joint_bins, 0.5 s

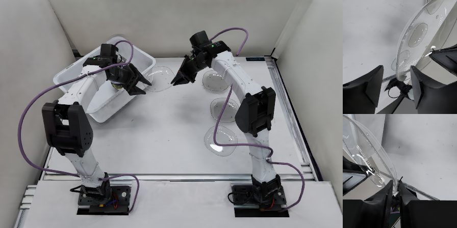R joints 26 131 132 -60 -29 55, 427 22 199, 19 62 -76, -29 -70 -65, 5. L joints -7 106 92 -47 32 -49, 405 145 195, 34 -58 -74, 43 -61 67, 43. Camera -124 22 856, 51 2 -86, 0 -100 -2

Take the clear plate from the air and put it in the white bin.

128 128 128 128 128 128 0 128 128 128 129 128 128 0
